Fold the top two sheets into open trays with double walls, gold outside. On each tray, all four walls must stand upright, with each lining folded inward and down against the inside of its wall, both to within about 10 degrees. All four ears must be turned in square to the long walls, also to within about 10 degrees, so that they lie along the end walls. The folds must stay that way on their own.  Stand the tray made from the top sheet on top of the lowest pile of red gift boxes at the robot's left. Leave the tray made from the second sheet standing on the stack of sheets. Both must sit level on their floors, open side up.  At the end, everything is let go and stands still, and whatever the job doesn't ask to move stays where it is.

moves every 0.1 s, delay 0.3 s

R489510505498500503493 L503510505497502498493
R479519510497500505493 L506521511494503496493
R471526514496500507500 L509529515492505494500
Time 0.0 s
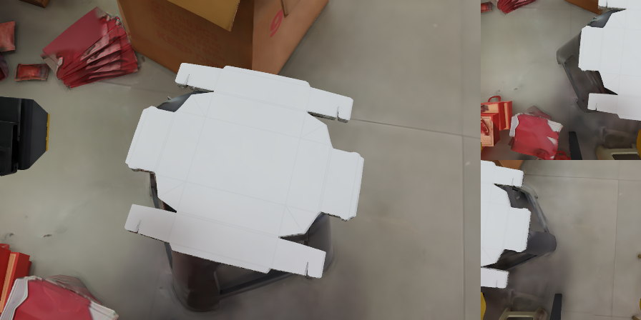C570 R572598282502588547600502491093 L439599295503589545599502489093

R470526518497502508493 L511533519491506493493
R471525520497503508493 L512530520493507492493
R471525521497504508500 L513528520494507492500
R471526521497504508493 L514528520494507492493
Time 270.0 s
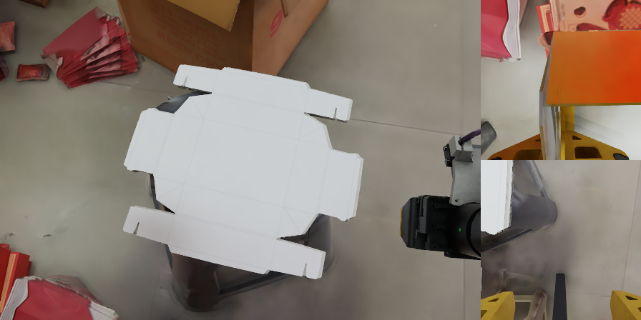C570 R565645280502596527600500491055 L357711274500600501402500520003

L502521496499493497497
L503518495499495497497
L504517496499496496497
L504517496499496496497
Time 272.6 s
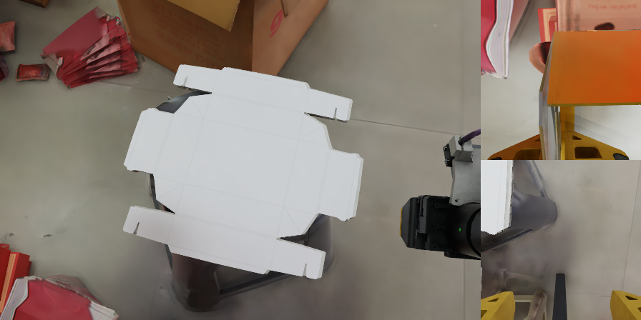C570 R565645280502596527600500491055 L357731273504600500401504510003

L500508501
L500505501
L500503501
L499503501
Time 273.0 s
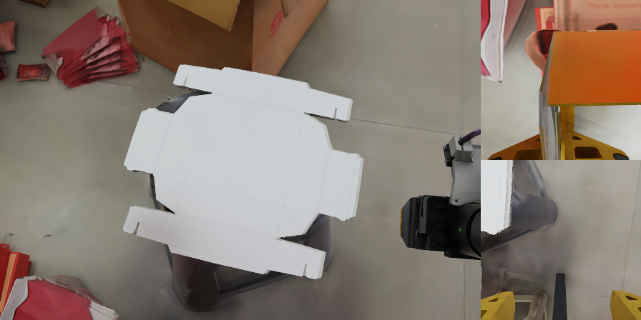C570 R565645280502596527600500491055 L356734273503600500401503510003

L500503501
L500502500
hold
hold
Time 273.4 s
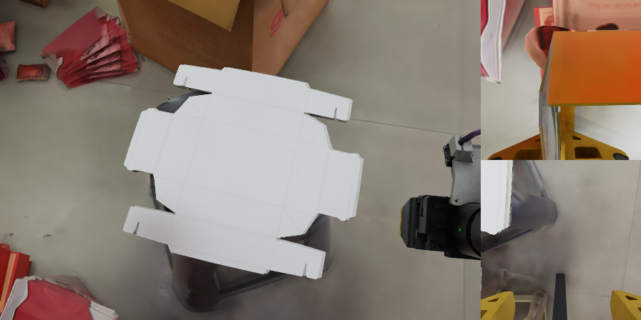C570 R565645280502596527600500491055 L356734273503600500401503510003

L501502500
L501504500
L502505499
L501505500
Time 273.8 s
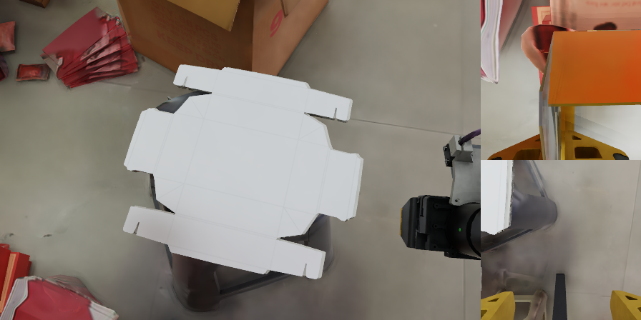C570 R565645280502596527600500491055 L356734273502600501401502510003

L500505500
L499505501
L498505501
L498504501
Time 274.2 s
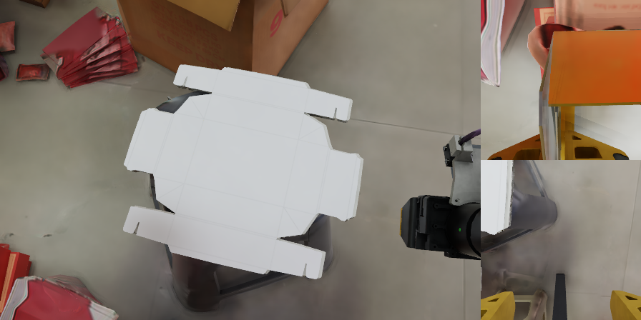C570 R565645280502596527600500491055 L357736273503600500401503510003

L499504501
L500504500
L500505500
L500505500
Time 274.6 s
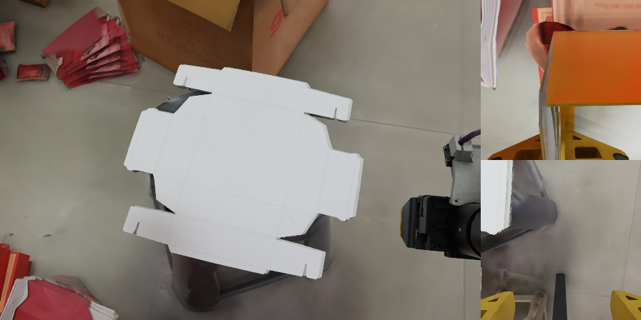C570 R565645280502596527600500491055 L356738273503600500401503510003

L500505500
L500505500
L501505500
L500500500
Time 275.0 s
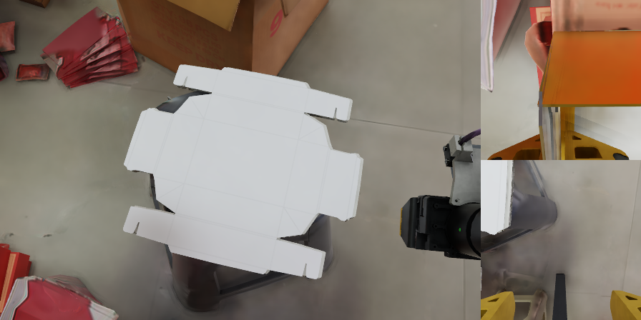C570 R565645280502596527600500491055 L356739273503600501401502510003

L500500500
hold
hold
L500499500500500500514
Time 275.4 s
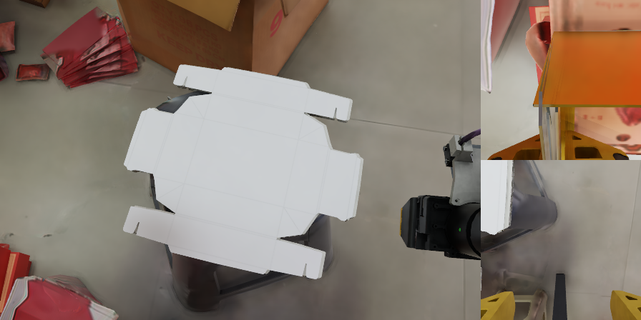C570 R565645280502596527600500491055 L356740273503600501401503510003

L500498500500500500509
L500497500500500500522
L500495500500500500514
L500495500500500500509
L500495500
L500495500
